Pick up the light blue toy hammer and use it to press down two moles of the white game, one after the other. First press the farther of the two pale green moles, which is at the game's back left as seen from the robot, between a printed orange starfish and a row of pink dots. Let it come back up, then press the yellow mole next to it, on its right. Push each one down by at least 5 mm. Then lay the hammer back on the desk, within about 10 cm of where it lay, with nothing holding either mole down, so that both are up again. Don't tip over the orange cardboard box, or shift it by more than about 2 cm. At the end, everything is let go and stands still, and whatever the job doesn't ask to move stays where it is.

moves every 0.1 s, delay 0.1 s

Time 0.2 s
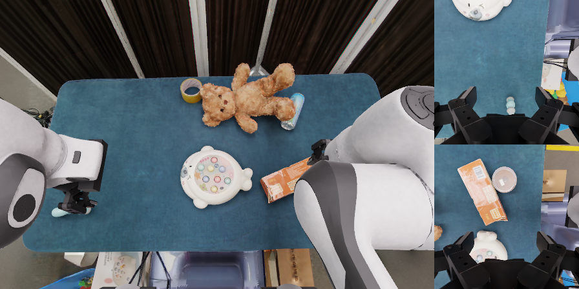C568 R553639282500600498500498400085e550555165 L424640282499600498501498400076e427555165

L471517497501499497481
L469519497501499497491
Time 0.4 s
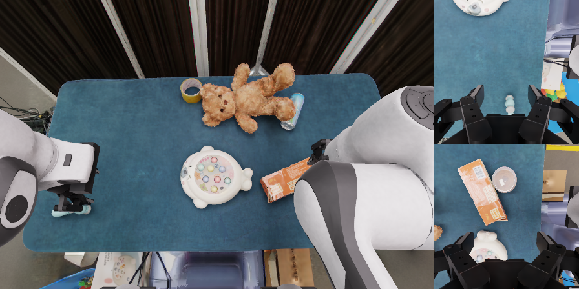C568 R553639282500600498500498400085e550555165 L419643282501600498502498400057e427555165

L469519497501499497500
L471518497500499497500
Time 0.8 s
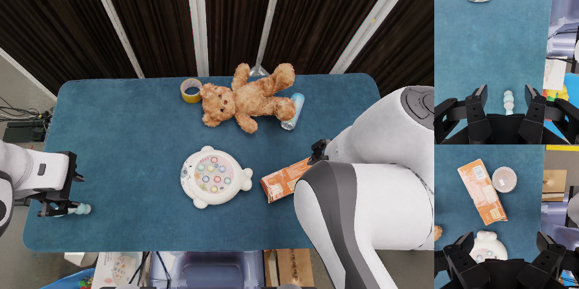C568 R553639282500600498500498400085e550555165 L406651280506600499504499400052e426554167

L470518498501499497500
L470519497501499497500
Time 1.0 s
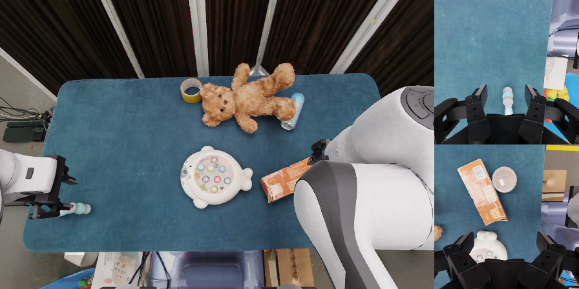C568 R553639282500600498500498400085e550555165 L400654279508600499505499400052e426553170

L469519497500499498500
L469519497500500497500
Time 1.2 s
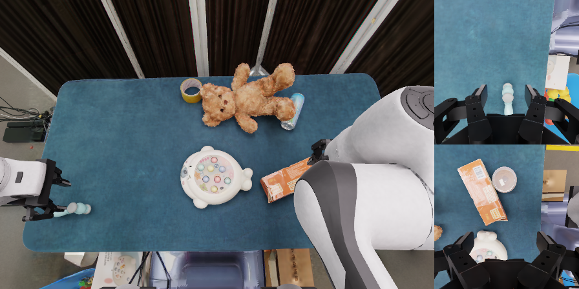C568 R553639282500600498500498400085e550555165 L394658278510600500506499400052e424551173

L470518498500500497500
L470518498501499497500
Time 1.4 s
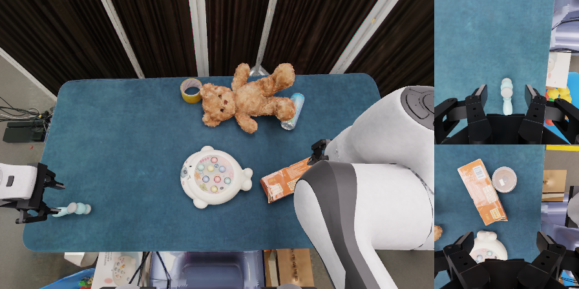C568 R553639282500600498500498400085e550555165 L388662277512599500506499400052e423550177

L471519498501499497500
L472521498501499497500
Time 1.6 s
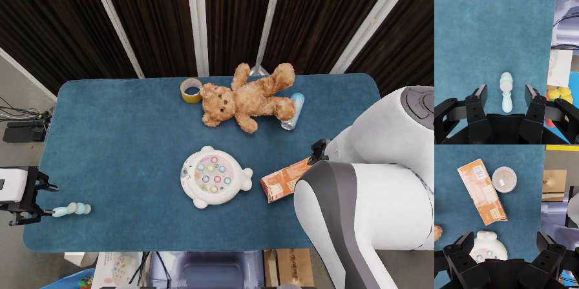C568 R553639282500600498500498400085e550555165 L381666277514599501507500400052e421549182

L472522498500499497500
L473522498500499497500
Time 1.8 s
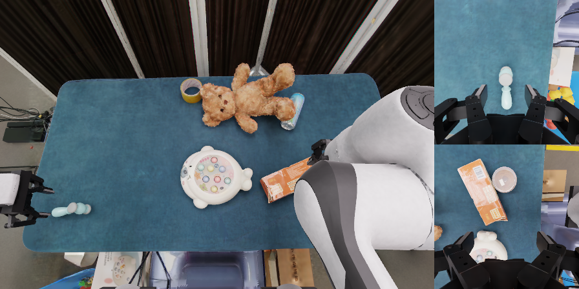C568 R553639282500600498500498400085e550555165 L376671276516599501508500400052e419548187

L474523499500499496500
L477526499501499496500
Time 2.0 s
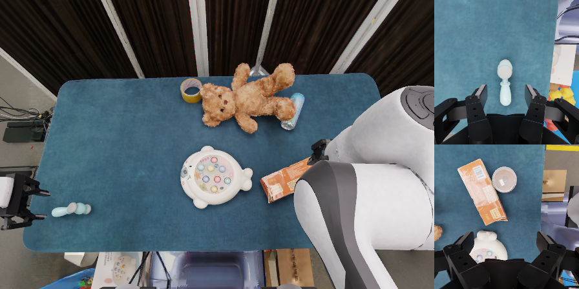C568 R553639282500600498500498400085e550555165 L370675275518598501509499400052e416547194

L480526500501499497500
L488517500
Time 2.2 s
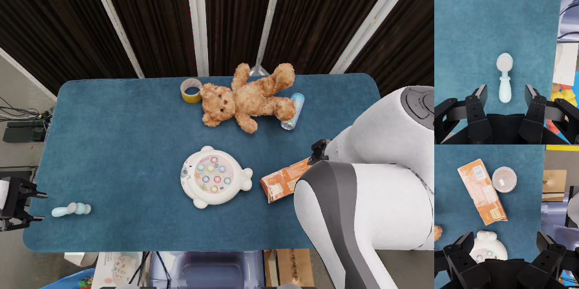C568 R553639282500600498500498400085e550555165 L365682274521598502510500400052e413547203

L493514502500500499500
L495513502501500498500
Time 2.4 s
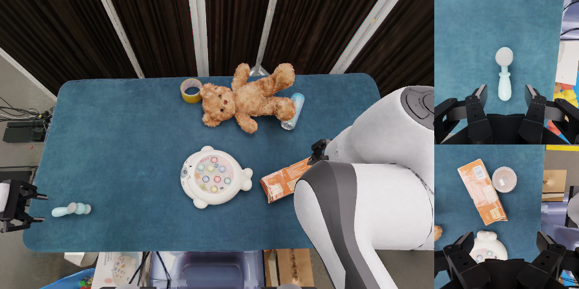C568 R553639282500600498500498400085e550555165 L363684274522598502510500400052e412547207

L494517500
L495514500500499499500
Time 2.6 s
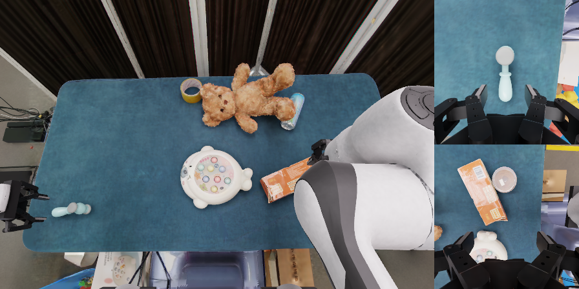C568 R553639282500600498500498400085e550555165 L362687274523597502510500401052e412548211

L497508502
L498507501
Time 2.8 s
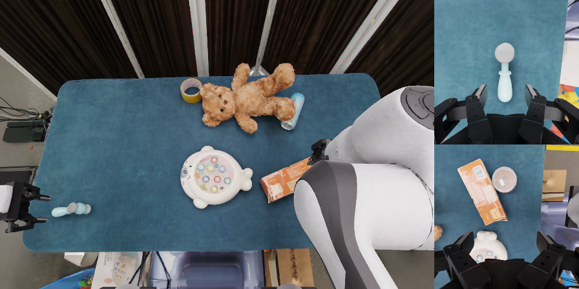C568 R553639282500600498500498400085e550555165 L362690274524597502511500401052e411548215

L499508501
L501508501500500499500
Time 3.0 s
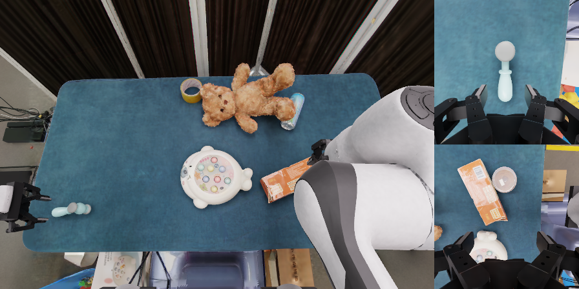C568 R553639282500600498500498400085e550555165 L361691274524597502511500401052e411549217

L500508501
L500507501
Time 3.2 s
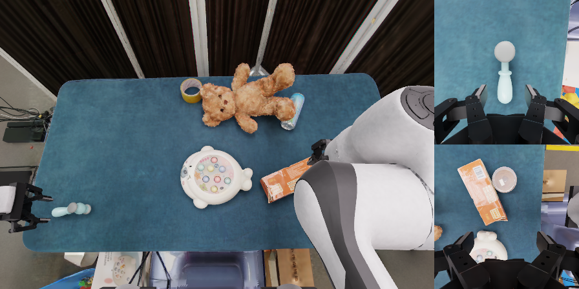C568 R553639282500600498500498400085e550555165 L362693274524597502511499401052e411549219

L500505501
L500502501
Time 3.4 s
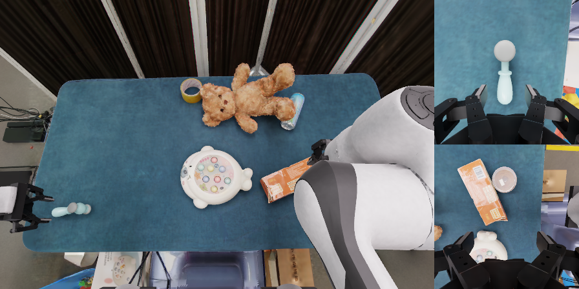C568 R553639282500600498500498400085e550555165 L362694274525597502511499401052e411550220

hold
hold
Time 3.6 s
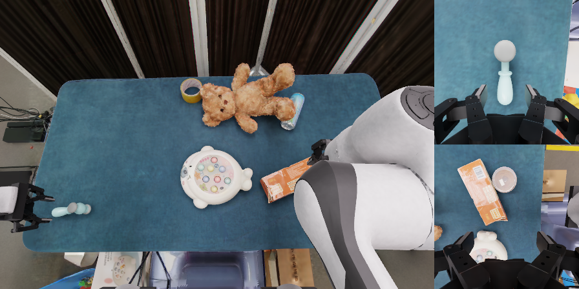C568 R553639282500600498500498400085e550555165 L362694274525597502511499401052e411550221

hold
L502513501
L504525502
L503524501
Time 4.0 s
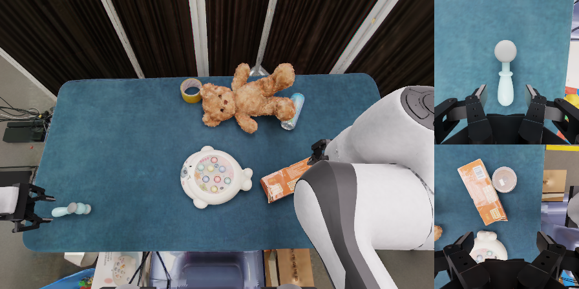C568 R553639282500600498500498400085e550555165 L362697274525597503511500401052e410551223

L503518502
L502511503502501499500
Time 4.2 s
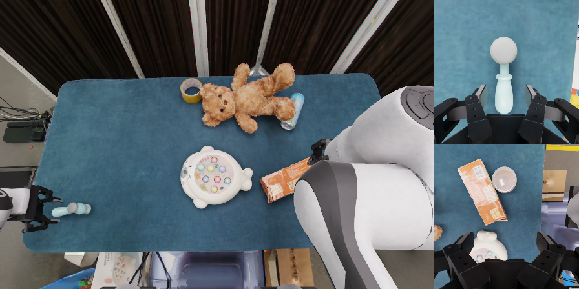C568 R553639282500600498500498400085e550555165 L363702275524597502511499401052e410553230

L503516500
L503516500
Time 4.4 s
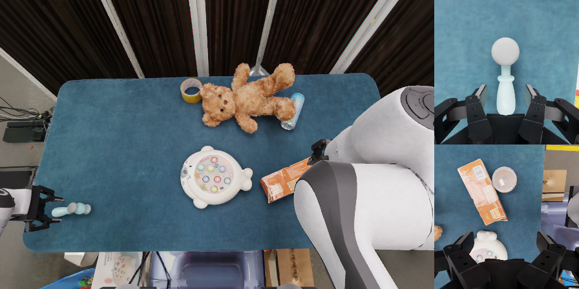C568 R553639282500600498500498400085e550555165 L364705275525597503510500401052e410554232

L502510503
L501507502
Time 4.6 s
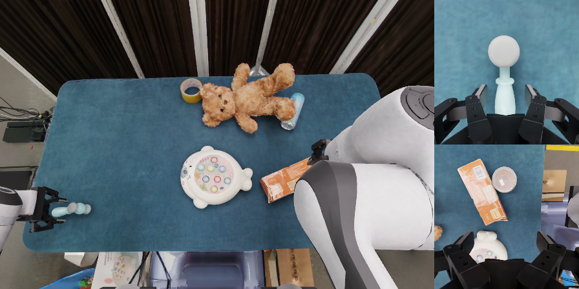C568 R553639282500600498500498400085e550555165 L365708275525597502510500400052e409555235

L500507500
L501508500
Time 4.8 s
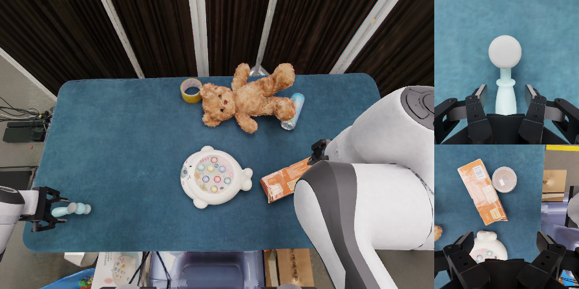C568 R553639282500600498500498400085e550555165 L365709275525597503510500400052e409556236

L502508501
L501507501
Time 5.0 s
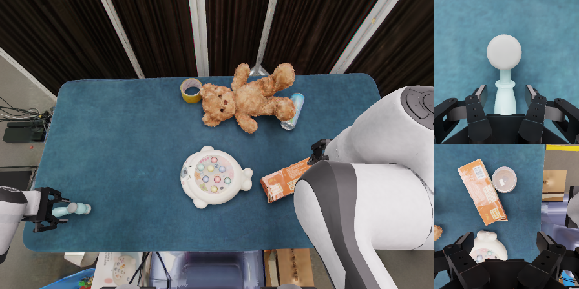C568 R553639282500600498500498400085e550555165 L365710275525597503510500400052e409556238

L500505501
L499502501
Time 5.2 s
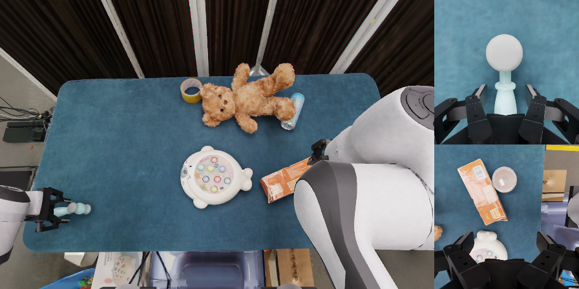C568 R553639282500600498500498400085e550555165 L366712275525597502510500400052e409557239

hold
hold
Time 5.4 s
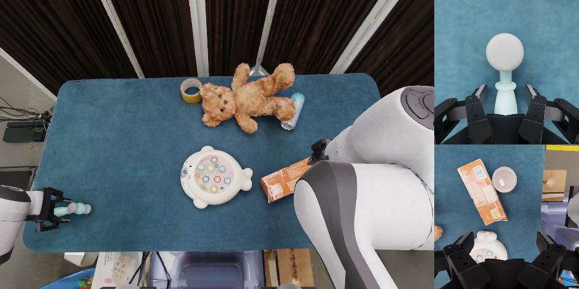C568 R553639282500600498500498400085e550555165 L366712275525597503510500400052e409557239

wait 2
L500501500500500500460
L500500500500500500460
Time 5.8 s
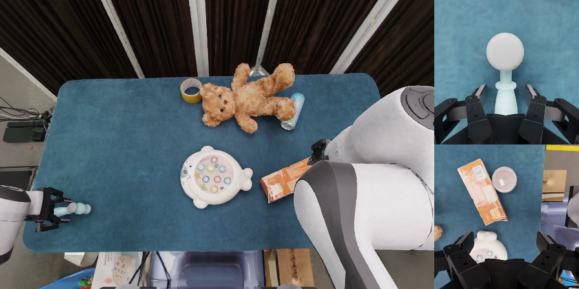C568 R553639282500600498500498400085e550555165 L366712275525597503510500400050e409557239

L500500500500500500460
L500500500500500500462
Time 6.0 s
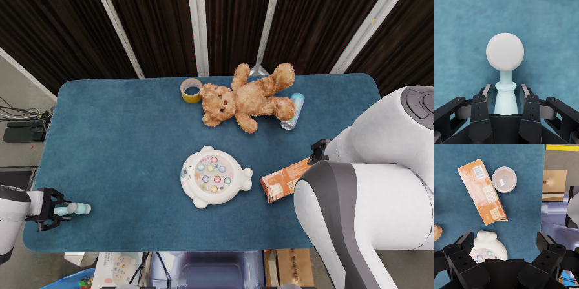C568 R553639282500600498500498400085e550555165 L366712275525597503510500400033e409557239

L500500499500500500472
L500500499500500500475
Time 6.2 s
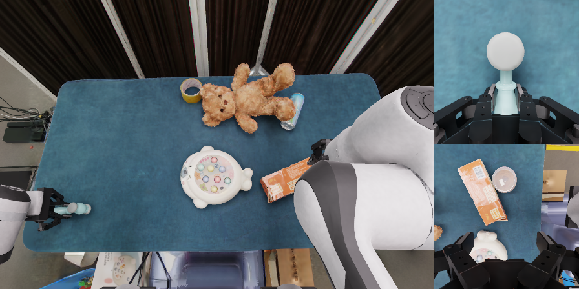C568 R553639282500600498500498400085e550555165 L366712275525597503510500400026e409557239

L500483499500500500475
L501466500500500500475
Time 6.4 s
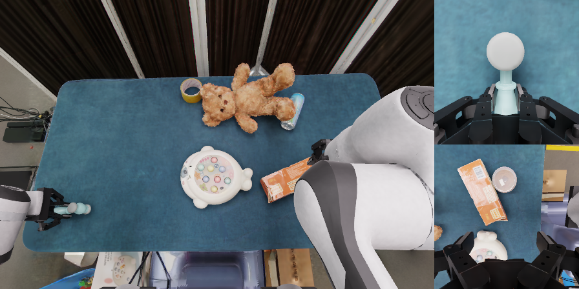C568 R553639282500600498500498400085e550555165 L365712275525597503510500400026e409557238

L507448502
L513445502
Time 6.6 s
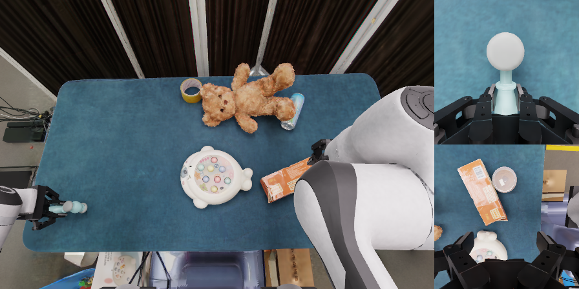C568 R553639282500600498500498400085e550555165 L366703276525597503510501400026e410553230

L510469500
L504492499
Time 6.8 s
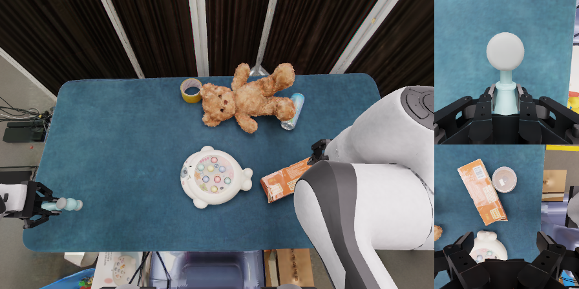C568 R553639282500600498500498400085e550555165 L368693277525597504510501400026e412549218

L499508497
L500503500
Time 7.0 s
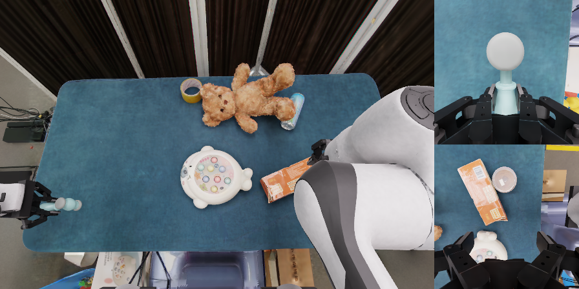C568 R553639282500600498500498400085e550555165 L368692276525597503510500400026e412548215

L501497502
hold
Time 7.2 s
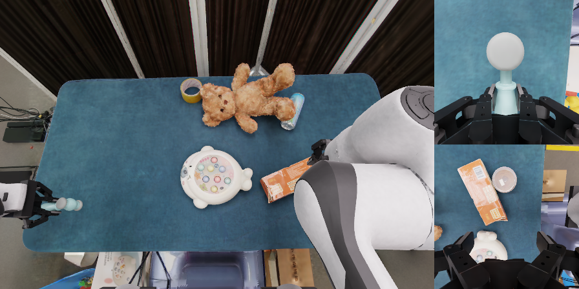C568 R553639282500600498500498400085e550555165 L368693276525597503510500400026e412549216

hold
hold
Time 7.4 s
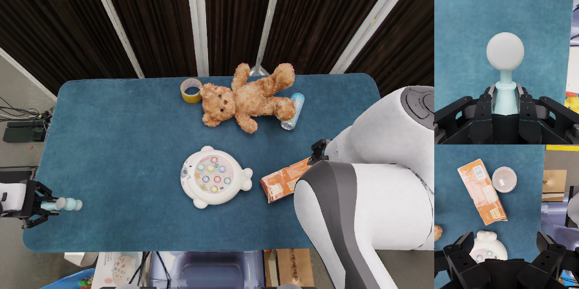C568 R553639282500600498500498400085e550555165 L369692276525597503510500400026e412549216

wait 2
L505496502
L511492504499500501490
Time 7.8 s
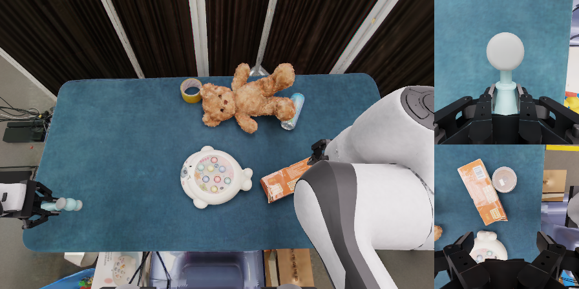C568 R553639282500600498500498400085e550555165 L369692276525597503510500400026e412548215

L522485508500500502490
L528483510500500503490
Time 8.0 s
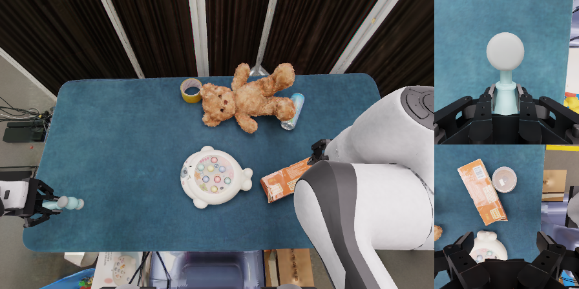C568 R553639282500600498500498400085e550555165 L371690277524597502510500400026e413548212

L532484510500500503490
L531487510500500503490
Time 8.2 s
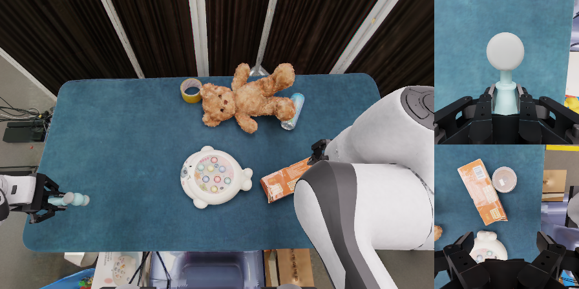C568 R553639282500600498500498400085e550555165 L378687280522597502510500400026e414547206

L532490510500499503490
L532492511500499504490
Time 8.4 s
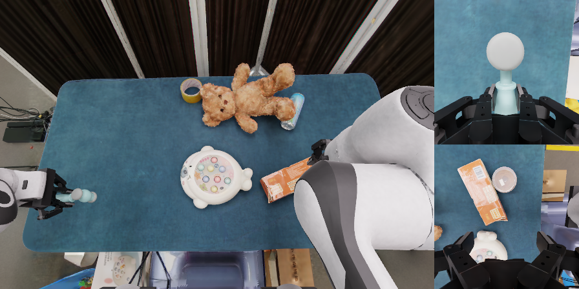C568 R553639282500600498500498400085e550555165 L386684283520598502510500401026e416547201

L533496511500500504490
L533497512500500503490
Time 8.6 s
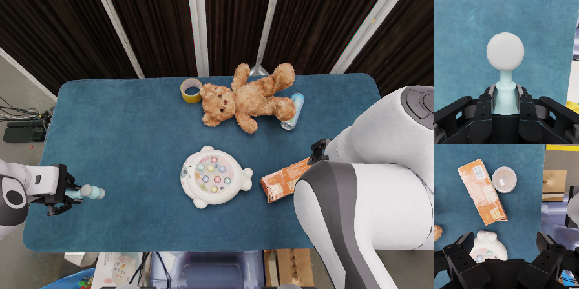C568 R553639282500600498500498400085e550555165 L391683284518598502510500401026e417547200

L533499511500500503490
L533499511500500503490
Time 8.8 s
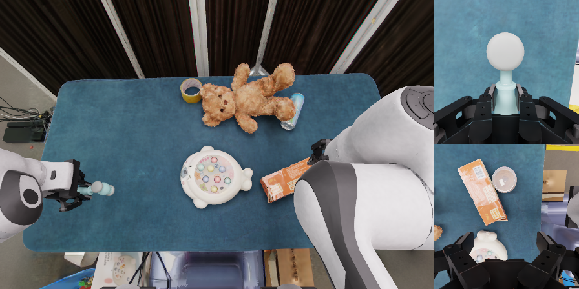C568 R553639282500600498500498400085e550555165 L400682287515599502510500400026e418547199

L533500511500500503490
L533500512500500503490
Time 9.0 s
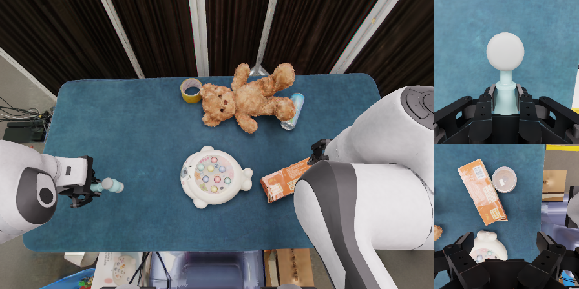C568 R553639282500600498500498400085e550555165 L405682289513599502510501400026e419546200

L533500512500499503490
L533501512499499503490
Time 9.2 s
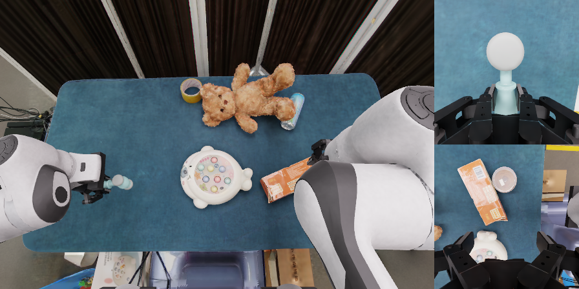C568 R553639282500600498500498400085e550555165 L414682292511599502510501401026e421546201

L532500513499500503490
L532500513500500503490
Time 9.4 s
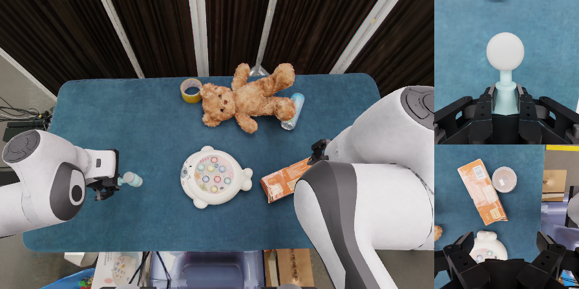C568 R553639282500600498500498400085e550555165 L419682294509600501510500401026e422546202

L533500513500500503490
L533501512500500503490
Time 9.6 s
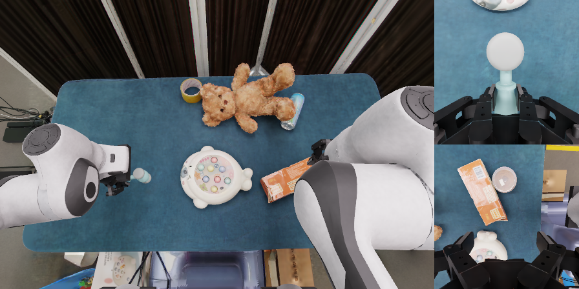C568 R553639282500600498500498400085e550555165 L428682297507600502510501400026e424546205

L532500513500500503490
L532500513500500503490
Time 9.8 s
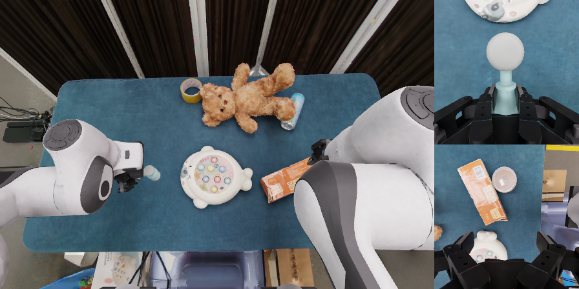C568 R553639282500600498500498400085e550555165 L435682300505600502510501400026e425546208

L533501512500499503490
L533502513499499503490
